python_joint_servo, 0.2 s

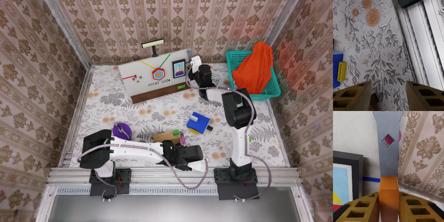R joints 17 123 76 35 3 -10, 582 -120 157, 94 26 -21, 30 -94 19, 18. L joints -88 96 63 -29 -10 28, 64 -89 92, 21 -44 -87, -90 26 -35, 38. Camera -165 4 949, 49 2 -87, 0 -100 -3
right.servo_j([0.291, 2.151, 1.334, 0.611, 0.050, -0.183])
right.gripper.move(0.018)
left.servo_j([-1.534, 1.683, 1.107, -0.509, -0.182, 0.482])
left.gripper.move(0.038)

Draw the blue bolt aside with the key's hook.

right.servo_j([0.292, 2.104, 1.270, 0.632, 0.052, -0.185])
right.gripper.move(0.004)
